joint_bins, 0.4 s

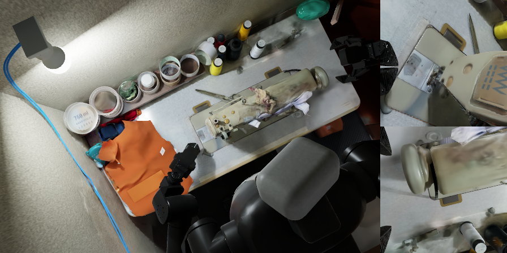R joints 40 -60 -49 -136 8 36 91, 306 -417 244, 18 18 -97, 96 -23 14, 92. L joints 33 32 -5 -144 -16 50 -50, 261 135 61, 32 -56 -77, -86 -50 0, 0. Camera 248 165 1269, 8 -4 -100, -44 -90 0

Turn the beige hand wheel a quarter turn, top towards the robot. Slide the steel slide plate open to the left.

145 103 129 117 132 137 128 255 128 127 129 127 128 129 128 0
